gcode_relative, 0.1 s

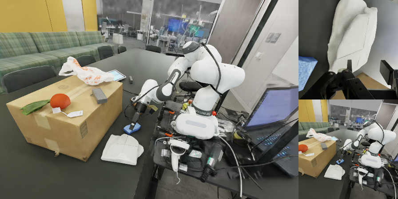R 359 168 105, 6 77 -64, -18 63 75, 47. Camera 195 657 654, 15 -83 -53, -95 -27 16

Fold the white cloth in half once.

G91 G1 X1.1 Y-3.9 Z24.2 A-3.9 B-0.6 C-0.1 S46.6
